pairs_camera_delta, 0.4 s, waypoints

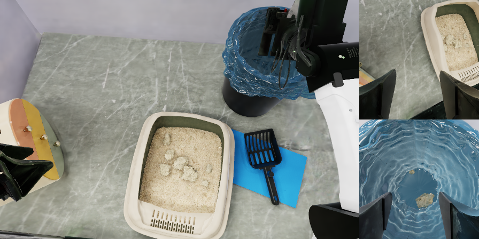R 241 -187 593, 8 -53 84, 100 8 -5, 67. L -278 72 466, 52 -48 70, 85 33 -41, 59. Camera 770, 0 -34 -94

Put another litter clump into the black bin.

R: position x=-53 y=+56 z=-92 rotation rx=+0.4 ry=-3.7 rz=-9.9 grip=+1 | L: position x=+0 y=+0 z=+0 rotation rx=+0.1 ry=+0.0 rz=+0.0 grip=+1
